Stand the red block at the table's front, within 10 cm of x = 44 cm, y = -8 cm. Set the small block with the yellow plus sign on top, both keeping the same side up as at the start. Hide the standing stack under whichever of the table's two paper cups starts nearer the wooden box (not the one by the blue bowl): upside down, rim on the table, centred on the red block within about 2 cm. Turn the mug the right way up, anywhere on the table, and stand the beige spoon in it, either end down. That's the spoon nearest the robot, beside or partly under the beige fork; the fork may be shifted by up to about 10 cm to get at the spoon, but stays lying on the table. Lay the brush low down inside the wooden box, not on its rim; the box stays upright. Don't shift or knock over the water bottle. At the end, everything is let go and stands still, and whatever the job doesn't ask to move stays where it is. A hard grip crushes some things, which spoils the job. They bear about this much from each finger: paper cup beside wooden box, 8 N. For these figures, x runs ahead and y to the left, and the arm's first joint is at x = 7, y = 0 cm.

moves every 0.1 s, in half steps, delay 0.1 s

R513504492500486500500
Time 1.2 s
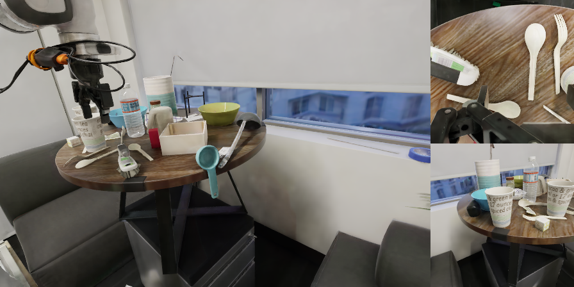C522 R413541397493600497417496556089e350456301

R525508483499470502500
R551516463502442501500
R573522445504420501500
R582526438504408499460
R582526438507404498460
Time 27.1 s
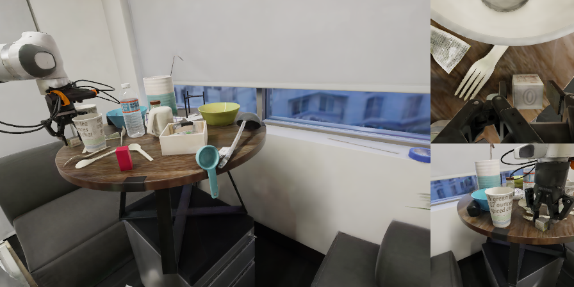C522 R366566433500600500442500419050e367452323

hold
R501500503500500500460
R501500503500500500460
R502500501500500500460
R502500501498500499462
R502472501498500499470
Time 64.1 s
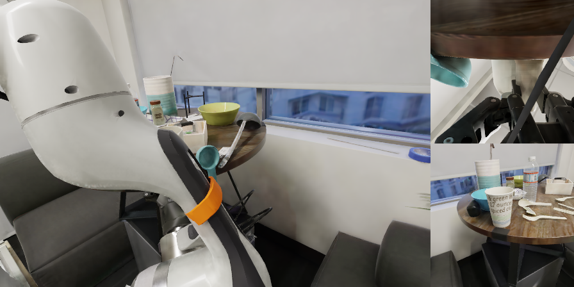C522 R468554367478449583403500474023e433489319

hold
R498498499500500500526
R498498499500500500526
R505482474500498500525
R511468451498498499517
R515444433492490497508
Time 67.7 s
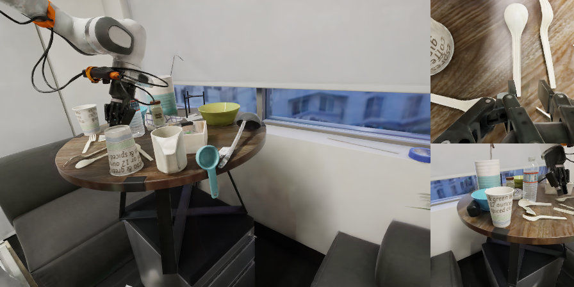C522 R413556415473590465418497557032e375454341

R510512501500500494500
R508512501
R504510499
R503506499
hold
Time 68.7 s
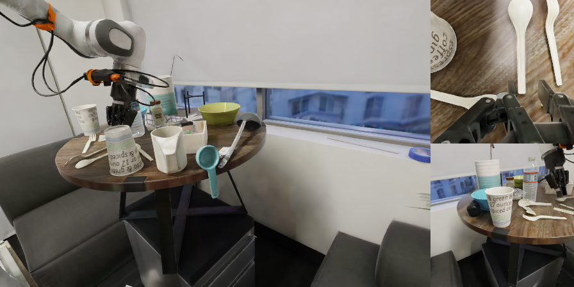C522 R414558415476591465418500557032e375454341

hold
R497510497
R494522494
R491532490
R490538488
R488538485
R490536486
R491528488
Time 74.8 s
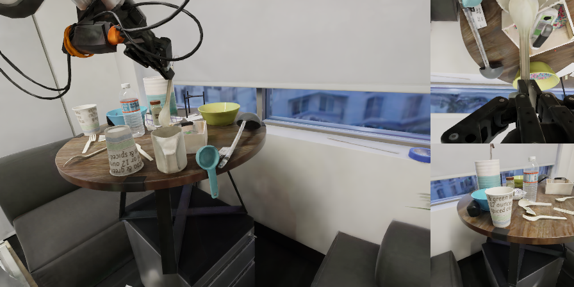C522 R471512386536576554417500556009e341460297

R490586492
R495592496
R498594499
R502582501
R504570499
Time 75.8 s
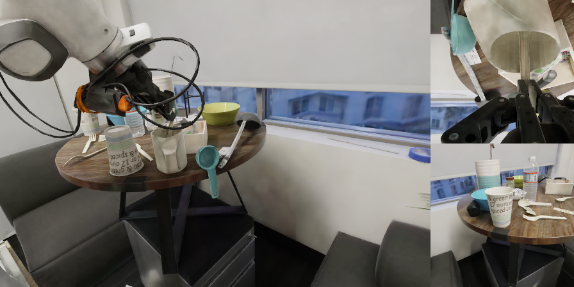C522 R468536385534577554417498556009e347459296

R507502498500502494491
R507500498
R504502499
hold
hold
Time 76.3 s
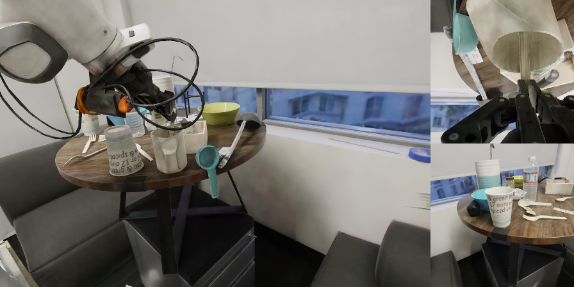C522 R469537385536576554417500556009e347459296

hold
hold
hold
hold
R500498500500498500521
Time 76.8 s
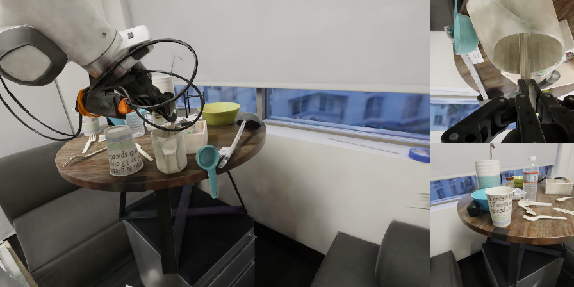C522 R469537385537575554417500556009e347459296

R500498500500498500521
R493482489500500500521
R486466480500500500511
R481432470
R477406464
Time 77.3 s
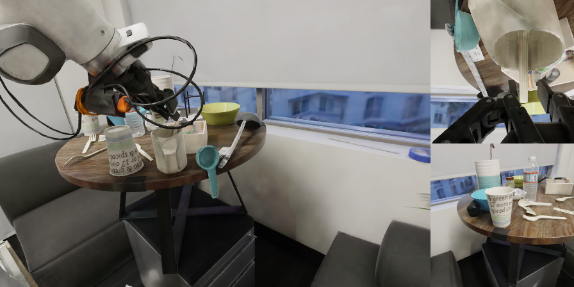C522 R469535384538575555417501556031e345460295

R478392467
R482392474
R485414482496502505500
R490438486495504507500
R494468487494504506500
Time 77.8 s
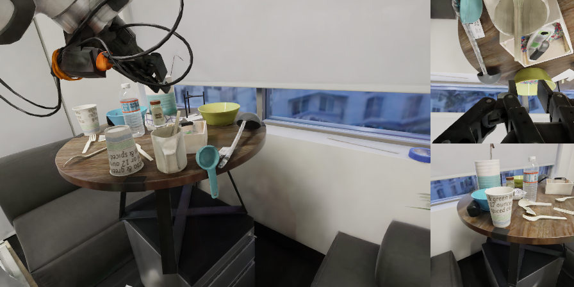C522 R466517382538573557416501555030e336464293

R496488486494504506500
R498500487492504506500
R496502486494504506500
R496502486494504506500
R496502486494504506500
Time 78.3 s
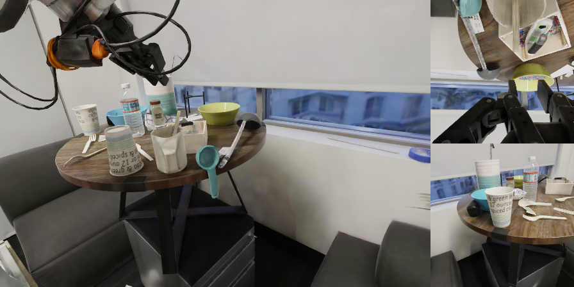C522 R466514382538573557416501554030e335464292

R500500489494504506500
R500500494495502502500
hold
hold
hold
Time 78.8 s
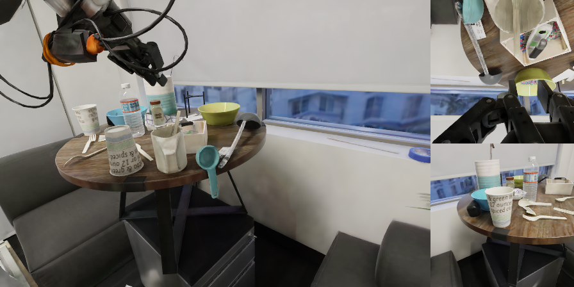C522 R466514380537575554417500556030e334464293

hold
hold
hold
hold
hold
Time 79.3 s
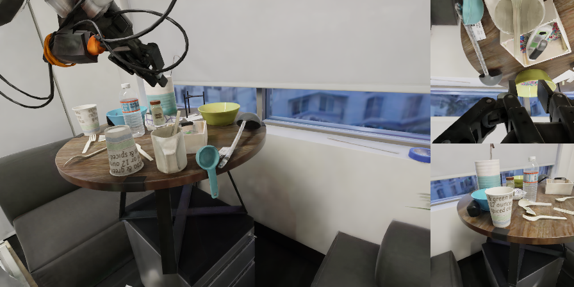C522 R466514380537576554417500556030e335464294

hold
hold
hold
hold
hold
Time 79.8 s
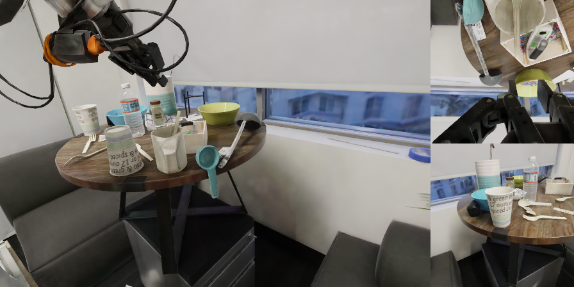C522 R466514380537576554417500556030e335464294

hold
hold
hold
hold
hold
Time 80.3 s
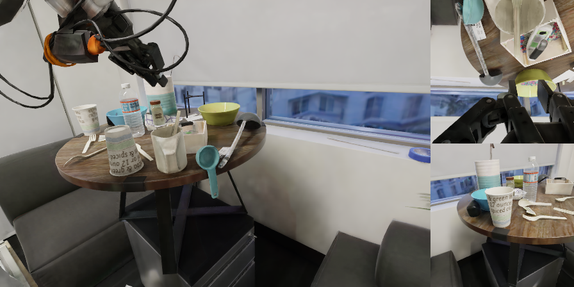C522 R466514380537576554417500556030e335464294

done
